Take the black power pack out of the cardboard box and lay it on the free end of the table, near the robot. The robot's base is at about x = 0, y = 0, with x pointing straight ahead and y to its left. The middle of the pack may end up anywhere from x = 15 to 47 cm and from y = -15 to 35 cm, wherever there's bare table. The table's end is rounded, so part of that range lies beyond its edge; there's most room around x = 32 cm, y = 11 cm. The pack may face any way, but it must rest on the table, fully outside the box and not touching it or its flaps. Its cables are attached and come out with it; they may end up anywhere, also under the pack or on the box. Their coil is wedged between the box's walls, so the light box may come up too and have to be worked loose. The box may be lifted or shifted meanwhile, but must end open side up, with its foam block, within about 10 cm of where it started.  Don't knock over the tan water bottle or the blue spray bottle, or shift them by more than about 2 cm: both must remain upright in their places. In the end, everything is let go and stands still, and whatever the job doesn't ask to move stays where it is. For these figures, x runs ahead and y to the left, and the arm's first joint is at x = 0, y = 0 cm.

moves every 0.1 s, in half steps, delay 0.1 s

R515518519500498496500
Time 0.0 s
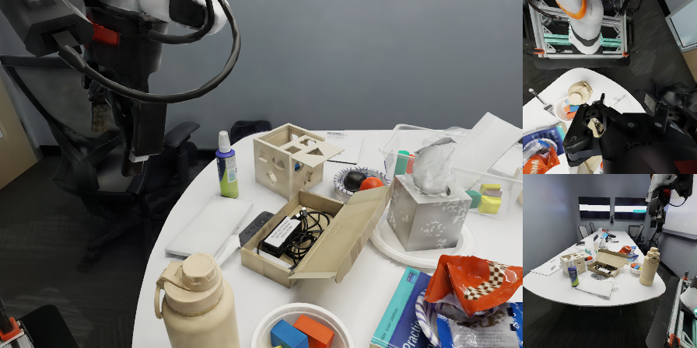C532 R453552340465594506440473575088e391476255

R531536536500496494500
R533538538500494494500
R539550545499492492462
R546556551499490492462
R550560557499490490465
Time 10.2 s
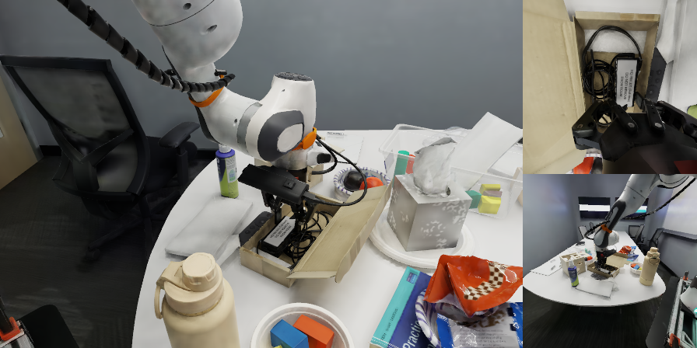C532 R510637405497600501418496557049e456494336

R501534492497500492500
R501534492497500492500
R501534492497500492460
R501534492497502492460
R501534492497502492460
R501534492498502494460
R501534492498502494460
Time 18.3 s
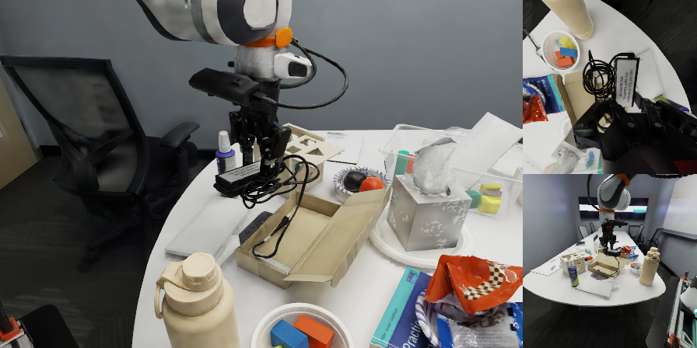C532 R493588389491599491433501575046e434470308

R419498425513510487490
R431496437511508489490
R429506435511508489490
R429516435511506489490
R423526431511506489490
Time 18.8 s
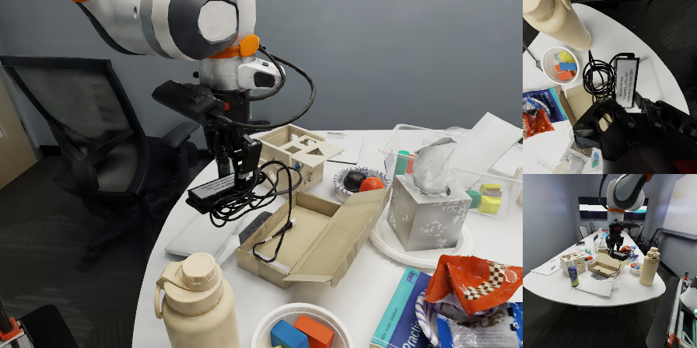C532 R482589380496600496437501578046e426466296

R438520442507506491490
R444534448508504493490
R451546453506502496490
R451564453506502496490
R461552463
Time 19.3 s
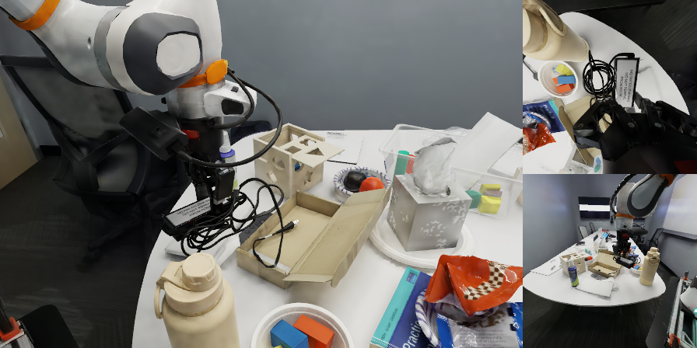C532 R473595373498600498438500579046e421465289

R464560468
R468568474
R468582474
R474568478
R474574478
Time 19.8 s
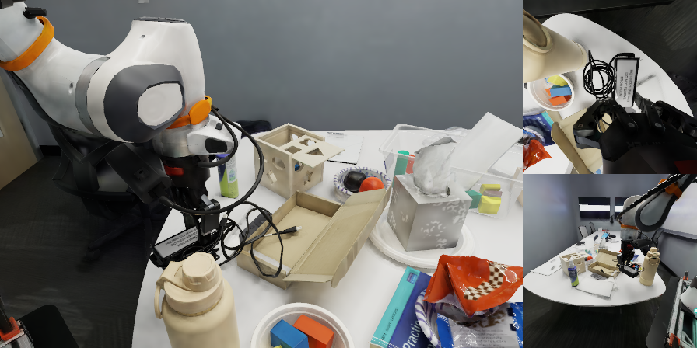C532 R467608367499600499438500579046e422465292

R475578480
R475580480
R475584482
R479580485
R483568489
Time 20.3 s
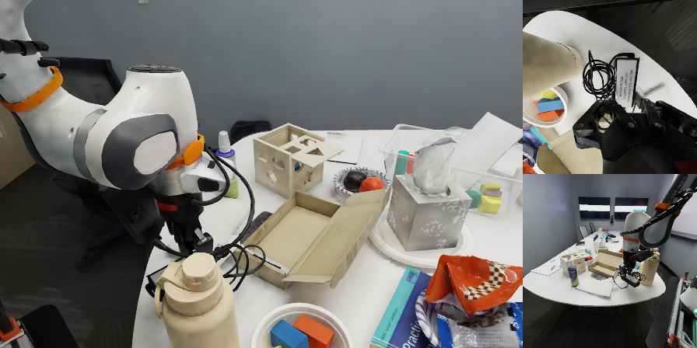C532 R463622363499600499438500579046e428467302

R487558491
R490548495
R492538497
R494530498
R498526498
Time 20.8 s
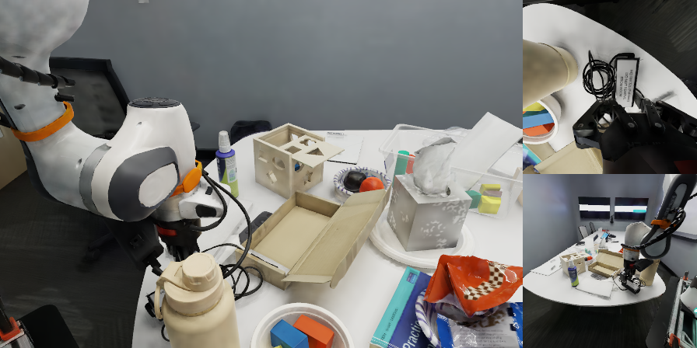C532 R461632362499600499438500579046e433470311

R500520500
R500518500
R500520500
R502516498
R502514496
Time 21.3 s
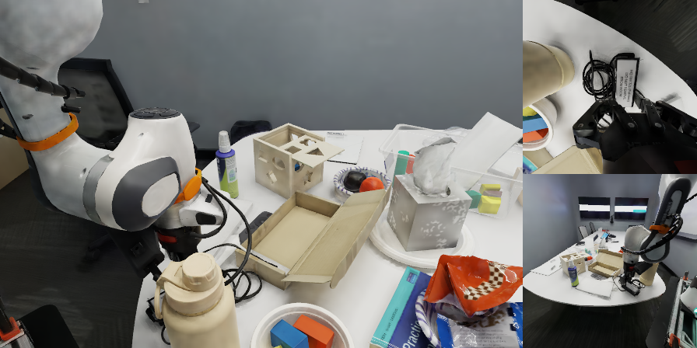C532 R461635362499600499438500579046e436472315

R502514496
R502512496
R502512496
R502512496
R502512496
R502512496
R502512496
R502512496
R502512496
R502506496500502500514
R502500496500502500506
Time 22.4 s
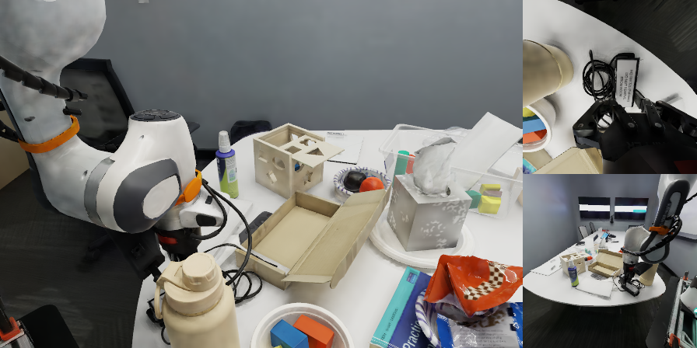C532 R461636363499600500438500579046e436473316

R502496496500502500506
R502492494
R499466492
R499442492
R499404492
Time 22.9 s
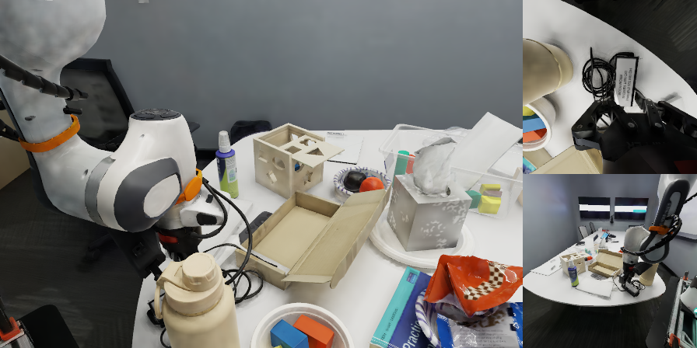C532 R461636363500600500438500579051e436472316

R497374490
R497366486502502500529
R495370482502500500529
R490394477502500500525
R486418473502500502516
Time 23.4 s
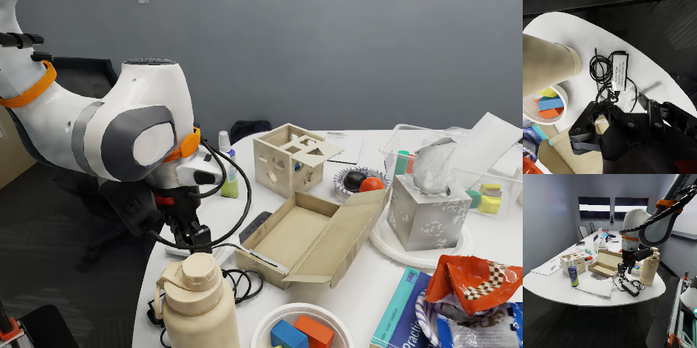C532 R463617365501600499439501579068e425466298

R484452473500500502507
R484476473
R484492475
R486498477
R489498479
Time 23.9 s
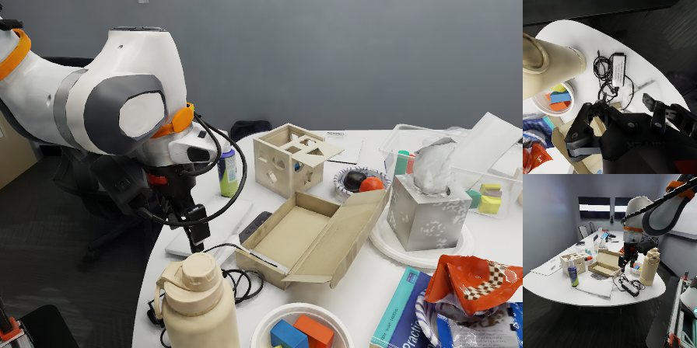C532 R462609365501600500439501579080e420465289

R489498481
R491496483
R495496486
R497496492
R500496498
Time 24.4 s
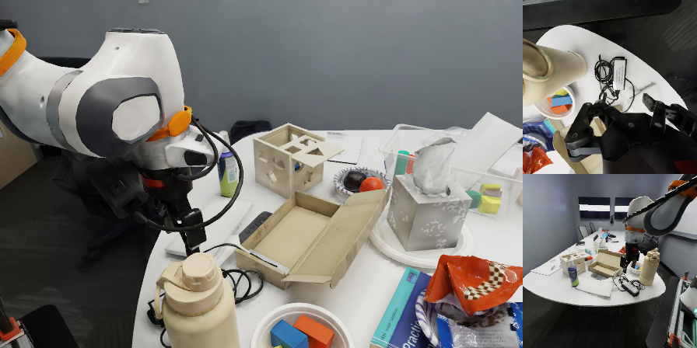C532 R461609362500600499439501579080e418465287

hold
hold
hold
hold
hold
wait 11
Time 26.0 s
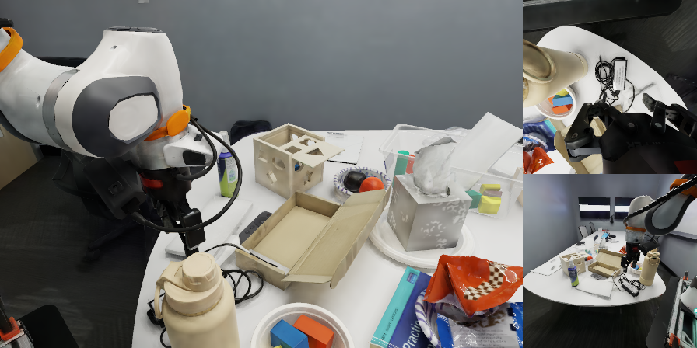C532 R461608362500600500439500579080e418465286

hold
hold
hold
hold
hold
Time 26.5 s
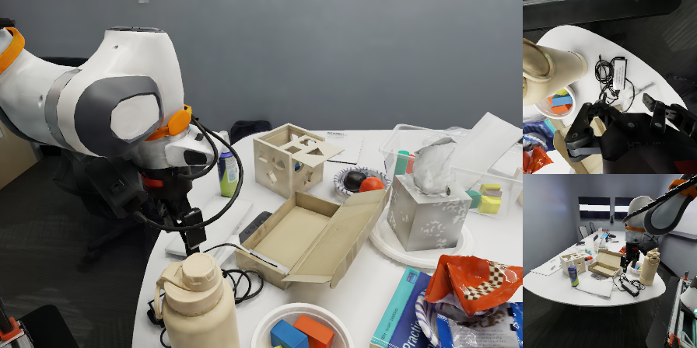C532 R461608362500600499439500579080e418465287

hold
hold
hold
hold
hold
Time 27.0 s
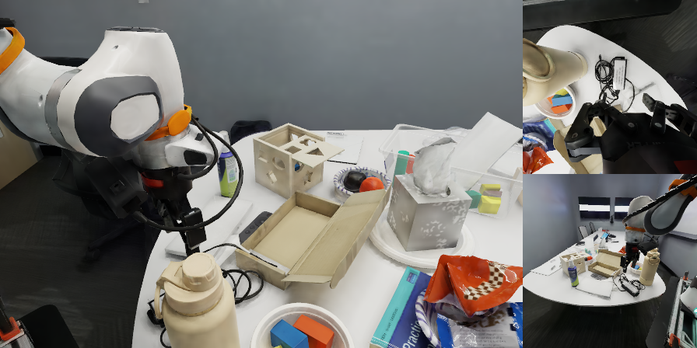C532 R461608362500600499439500579080e418465287

hold
hold
hold
hold
hold
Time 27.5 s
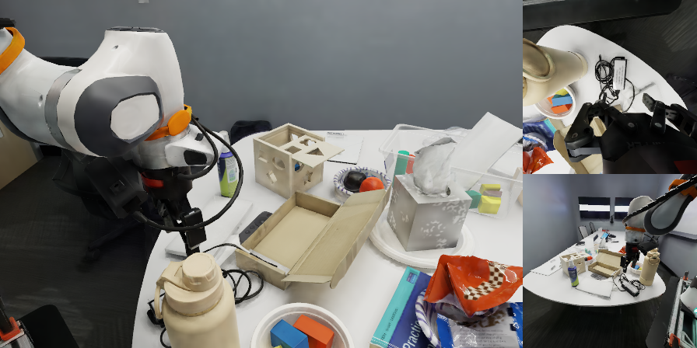C532 R461608362500600499439500579080e418465287

done
